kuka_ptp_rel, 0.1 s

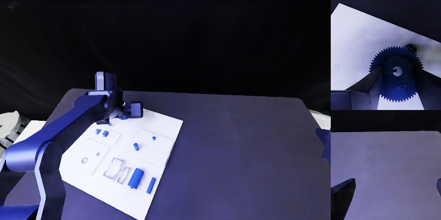R joints 0 70 73 -43 1 1, 354 -253 274, 77 -2 -64, -2 -100 0, 86. L joints 6 122 92 -26 0 0, 536 308 68, 57 6 -82, 11 -99 0, 29. Camera 178 94 543, 62 6 -78, 8 -100 -2

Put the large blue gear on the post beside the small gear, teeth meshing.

L: PTP_REL {A1 0.02, A2 0.58, A3 0.09, A4 0.48, A5 0.01, A6 0.01}
L: GRIP(0.0)
